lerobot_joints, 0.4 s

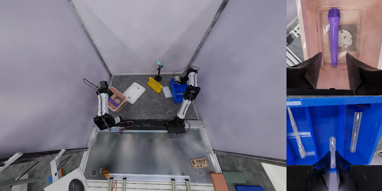R joints -18 133 128 -80 -19 -108, 468 -423 120, 19 30 -94, 98 1 20, 10. L joints 17 70 67 -57 -19 -29, 247 422 199, 35 45 -82, 78 -63 -1, 50. Camera -164 12 955, 49 4 -87, 1 -100 -4
{"right_j1.pos": -17.7, "right_j2.pos": 132.6, "right_j3.pos": 128.5, "right_j4.pos": -80.5, "right_j5.pos": -19.3, "right_j6.pos": -108.3, "right_grip.pos": 12, "left_j1.pos": 17.0, "left_j2.pos": 70.0, "left_j3.pos": 67.0, "left_j4.pos": -57.3, "left_j5.pos": -19.2, "left_j6.pos": -28.5, "left_grip.pos": 59}

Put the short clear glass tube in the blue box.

{"right_j1.pos": -18.4, "right_j2.pos": 137.0, "right_j3.pos": 123.5, "right_j4.pos": -75.3, "right_j5.pos": -20.6, "right_j6.pos": -110.7, "right_grip.pos": 0, "left_j1.pos": 17.0, "left_j2.pos": 70.0, "left_j3.pos": 67.0, "left_j4.pos": -57.3, "left_j5.pos": -19.2, "left_j6.pos": -28.5, "left_grip.pos": 58}
